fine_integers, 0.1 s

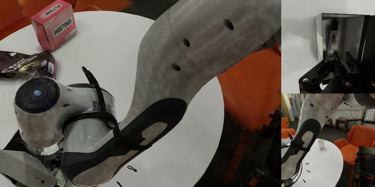R 691 326 62, 24 2 -97, 97 10 24, 22. Camera 326 486 755, 30 -54 -79, -87 -49 0
69124,32593,6250,19898,21963,2626,2250

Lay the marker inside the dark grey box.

68780,32455,7182,19917,21981,2609,2313
